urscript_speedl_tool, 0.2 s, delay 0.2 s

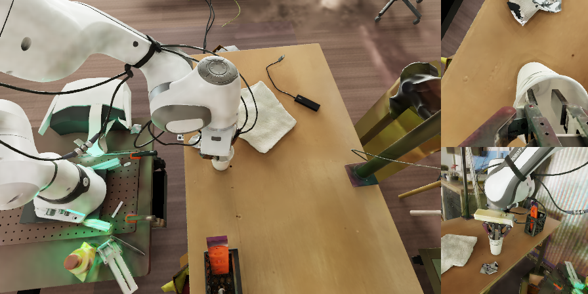R -6 651 302, 0 100 0, 77 0 63, 24. Camera 825, -1 89 45, 100 1 0

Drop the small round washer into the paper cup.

speedl(in_tool([0.001, -0.001, -0.012, 0.00, 0.00, 0.00]), a=5)
rq_move(185)
